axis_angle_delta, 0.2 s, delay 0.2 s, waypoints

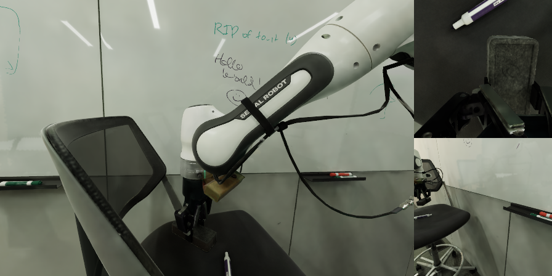R 509 434 72, 0 0 -100, -58 81 0, 47. Camera 109 568 403, 92 -36 -15, -36 -93 5

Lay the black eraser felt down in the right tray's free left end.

position: -0.2 -0.1 0.1; rotation: 0.74 0.30 -0.60 0.5; gripper: 0.8
